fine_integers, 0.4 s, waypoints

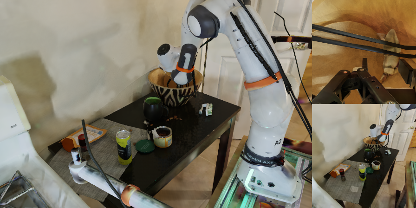R 530 -388 99, -1 -59 -81, -50 70 -51, 53. Camera -83 789 778, 48 -71 -52, -83 -56 -1
53007,-38807,9912,7262,-27412,8868,5315

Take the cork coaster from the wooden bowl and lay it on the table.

56167,-41458,20249,4757,-30355,3084,5357
